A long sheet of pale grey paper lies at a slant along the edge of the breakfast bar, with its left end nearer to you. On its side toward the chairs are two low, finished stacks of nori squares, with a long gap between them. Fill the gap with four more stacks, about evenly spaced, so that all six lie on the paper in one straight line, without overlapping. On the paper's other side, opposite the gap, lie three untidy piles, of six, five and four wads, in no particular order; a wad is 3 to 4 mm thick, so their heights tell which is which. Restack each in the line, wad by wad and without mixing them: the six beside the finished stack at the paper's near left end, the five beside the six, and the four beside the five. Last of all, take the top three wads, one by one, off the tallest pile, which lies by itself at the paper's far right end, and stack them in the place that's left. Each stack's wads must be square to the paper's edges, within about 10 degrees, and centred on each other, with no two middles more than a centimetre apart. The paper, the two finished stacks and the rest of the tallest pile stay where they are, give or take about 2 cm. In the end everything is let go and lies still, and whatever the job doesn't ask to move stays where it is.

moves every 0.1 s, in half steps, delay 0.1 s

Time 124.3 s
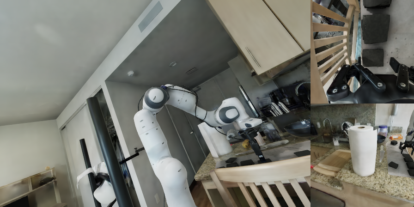C487 R621583426499600500558501582075e517461411

R466468576500522498500
R462480581500522498500
R462488581500522498500
R459494585502522500500
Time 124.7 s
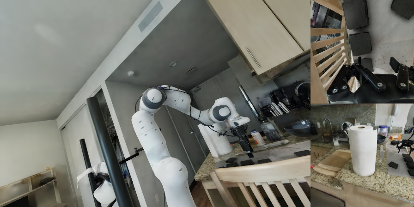C487 R618577439500600499568501573075e513460412

R465498564502516500500
R463498565502516500500
R463498571502520500500
R460498583504522500500
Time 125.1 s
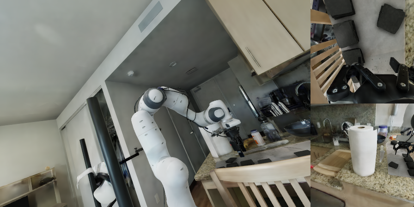C487 R614577450500600499574501567075e512460413

R465496568504516500500
R467500570504518500500
R469504568504522500500
R471506570504522500500
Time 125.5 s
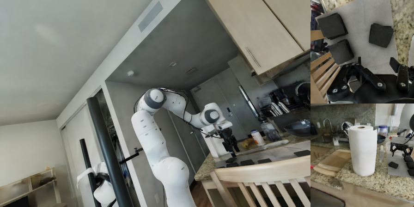C487 R609577461500600498580501560075e511460415

R475514566504522500500
R482520557504522500500
R489526545504520500500
R495526538504518500500
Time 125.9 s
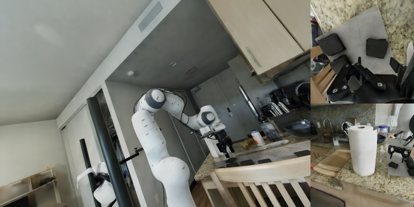C487 R605578469500600498586501551075e511461416

R502526530504518498500
R504526524504518498500
R504526520504518498500
R505524516504518498500
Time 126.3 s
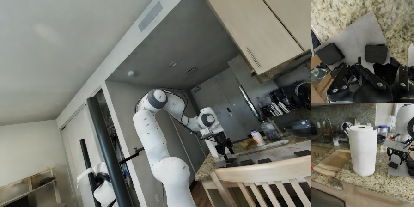C487 R604581472499600498590502543075e513461417

R505524514504512498500
R505522512504506496500
R505518510504504496500
R503514510
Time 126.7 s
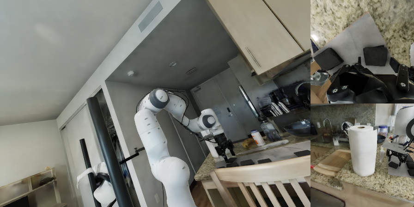C487 R604584473499600498592502538075e515461418

R501510508
R501508508
R501508508
R502508506
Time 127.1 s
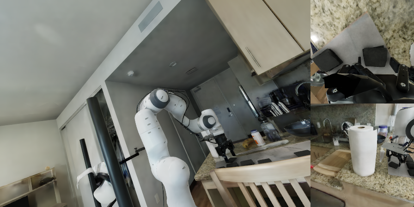C487 R604584473499600499593501537075e516461418

R500508504
R498506502
R498504498
hold
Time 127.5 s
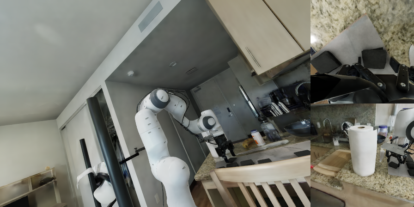C487 R604585474500600500593500537075e516461418

hold
hold
hold
hold
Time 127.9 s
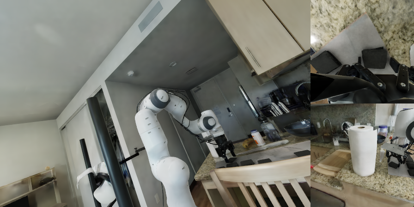C487 R604586474500600500593500537075e516461418

hold
hold
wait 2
R500498500500498500470
R500498500500498500470
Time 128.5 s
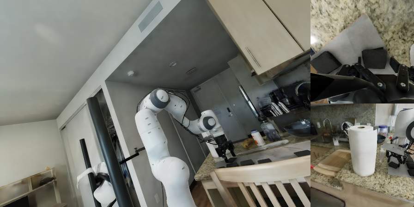C487 R604586474500600500593500537074e516461418

R500498500500498500473
R500498500500498500484
R500498500500500500492
R500498500500500500492
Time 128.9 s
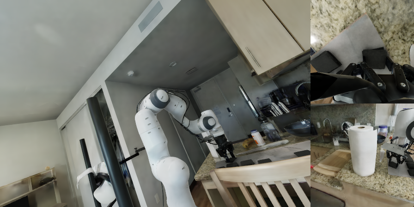C487 R604585474500600500593500537054e516461418

R500490500500500500492
R500482500
R503464488500490500490
R506450476500480502490
R514448449498474502490
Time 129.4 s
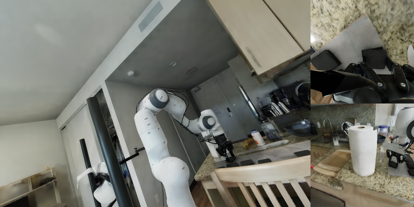C487 R605583474501600501592499540054e514461418

R522450425498472502490
R522462425498478504490
R522478417498480504490
R522490415500480504490
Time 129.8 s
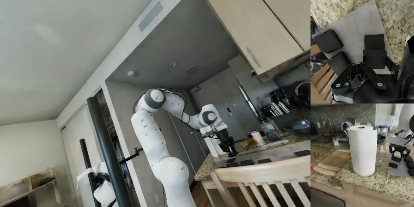C487 R608577465502600500586498551054e511460415

R525496410500478504490
R523500403498478504490
R523500401498478504490
R521500401498478504490
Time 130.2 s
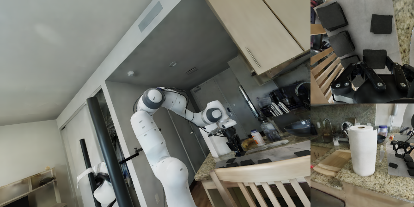C487 R614576452501600501580498560054e511460413

R521502401498476502490
R521504401498476502490
R519506411496476502490
R518512423496478502490
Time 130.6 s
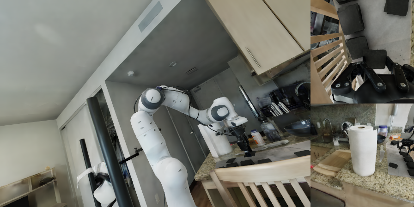C487 R618576438501600502572498569054e511460411

R515518437496478502490
R514522449496480502490
R513524457496482502490
R514530469496482502490
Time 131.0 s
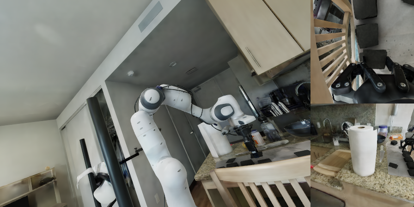C487 R619577431500600502566498576054e512460410

R512532477496484500490
R511534483496484500490
R509534485496484500490
R509526485496488500490
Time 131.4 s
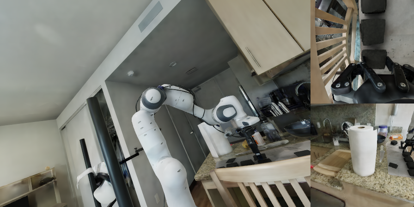C487 R620579428500600502559498581054e514460410

R509526487496492500490
R509526487496496500490
R509522489
R507520488
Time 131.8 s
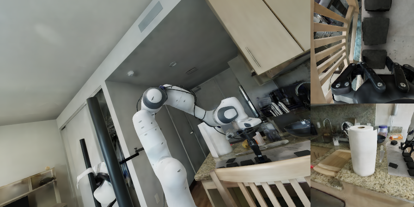C487 R620582427500600502555498583054e515461410

R507516488
R507512488
R507512488
R507512488
R507510488
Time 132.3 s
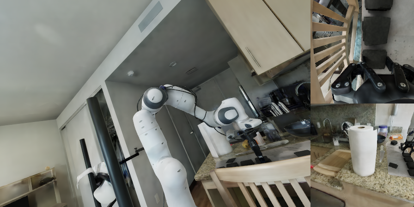C487 R620583427500600502555498583054e516461410

R505508492
R504504498
R504500504
R502498506
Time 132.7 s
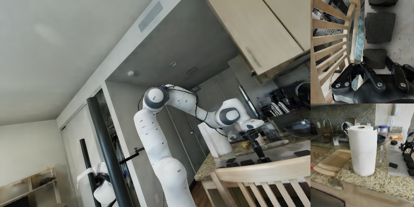C487 R621584425500600501555499584054e517461410

R502496504
R502496502
R502496500
hold
